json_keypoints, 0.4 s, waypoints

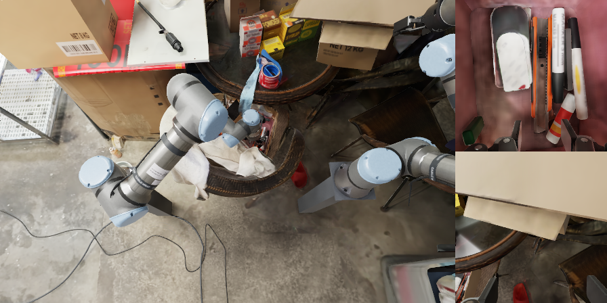R 371 -544 755, 46 -1 -89, -1 -100 1, 87. L 289 -109 79, 1 -12 -99, -34 -93 11, 43. Camera -247 24 1377, 35 1 -94, -2 -100 -2
{"right": {"points": [315.9, -542.0, 861.3, 371.8, -490.2, 754.3, 371.0, -597.2, 755.5]}, "left": {"points": [287.3, -95.1, 198.6, 278.0, -138.8, 82.8, 299.7, -79.7, 76.0]}}

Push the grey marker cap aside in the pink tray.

{"left": {"points": [292.1, -97.0, 183.0, 278.9, -140.1, 67.3, 301.0, -81.0, 60.2]}}
